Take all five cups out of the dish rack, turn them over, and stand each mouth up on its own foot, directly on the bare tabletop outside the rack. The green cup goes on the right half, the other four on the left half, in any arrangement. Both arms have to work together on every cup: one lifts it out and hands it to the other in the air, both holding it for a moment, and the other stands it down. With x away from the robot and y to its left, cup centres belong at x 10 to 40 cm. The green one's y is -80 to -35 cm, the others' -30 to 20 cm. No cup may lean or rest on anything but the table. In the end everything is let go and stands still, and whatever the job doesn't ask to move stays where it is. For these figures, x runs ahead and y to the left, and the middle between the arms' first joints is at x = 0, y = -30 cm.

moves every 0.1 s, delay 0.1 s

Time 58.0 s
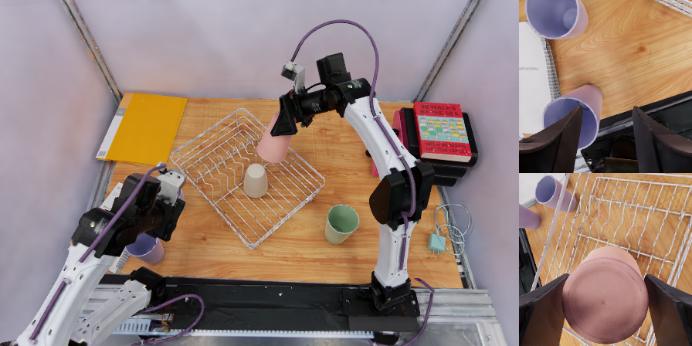C559 R511677395414549515541549577070 L444692335520579558589510456045

R501486499485505516490 L543464531516505483500
R500487498486505515490 L542465530516506483500
R500483497487505516490 L544462531517506482500
R501476496489505517490 L546460531517507481500
R501472495491505516490 L545460529516507482500
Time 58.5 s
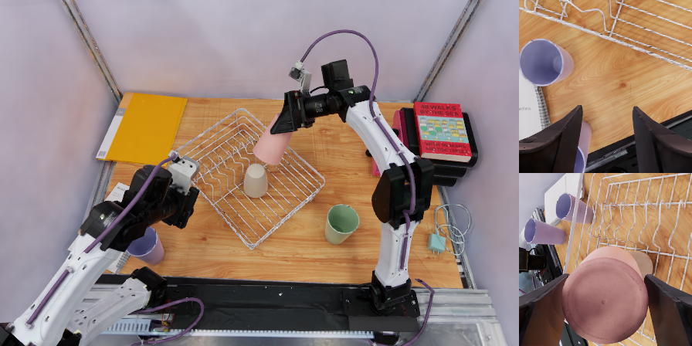C559 R510681395410542514541567561070 L454687343531570565587507452045

R502469496492505517490 L547459529517508481500
R502468497492505517490 L549458530518508480500
R502471496493505516490 L546458527517508481500
R502473497491505516490 L548461528517509481500
R502473498490506517490 L549464528517509481500
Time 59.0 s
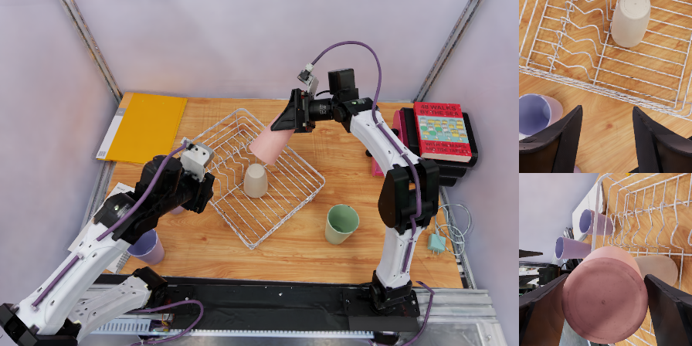C559 R510679395407531518536581545070 L466681352544556570584503445045

R502472498492505515490 L544468524516509482500
R503472498492505516490 L546470524517510481500
R504471498492505516490 L545470523517510481500
R504472497494505515490 L543471521516510482500
R504472498493505514490 L540472518516510483500
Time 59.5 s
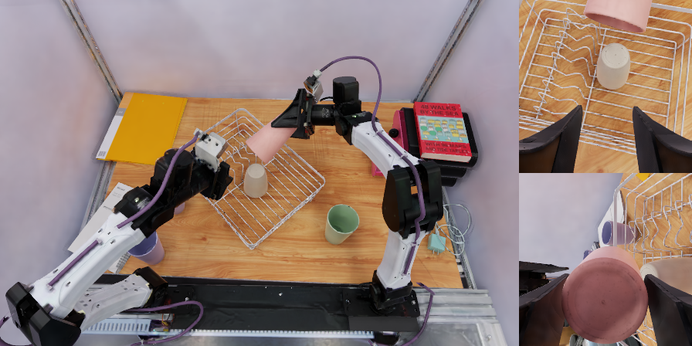C559 R510679396405520523526593525070 L480680362556540573579500439045

R504472499494505513490 L535471514516510483500
R504472498495505513490 L532471512516510483500
R505474498497504511490 L528472509515509485500
R505475499497505510490 L525473507514509486500
R506475500498505509490 L521473506514509487500
